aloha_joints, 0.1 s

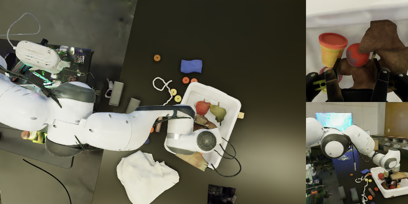R joints -10 71 12 -61 -15 135 -66, 772 -31 51, 7 0 -100, -94 33 -6, 61. Camera 568 -47 1139, -3 15 -99, 98 18 0
[-0.171, 1.244, 0.205, -1.065, -0.269, 2.361, -1.158, 0.69]

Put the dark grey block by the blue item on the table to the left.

[-0.187, 1.104, 0.213, -1.207, -0.264, 2.360, -1.140, 0.68]
